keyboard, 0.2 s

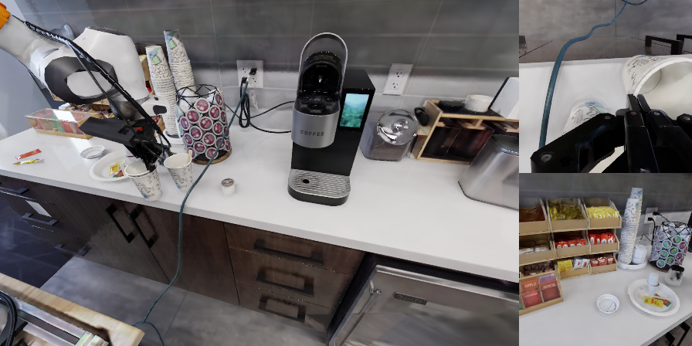R -336 365 513, -10 99 3, -95 -11 31, 4. Camera 495, -2 61 79, 100 3 0

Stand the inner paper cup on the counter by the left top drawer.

> r11 x4
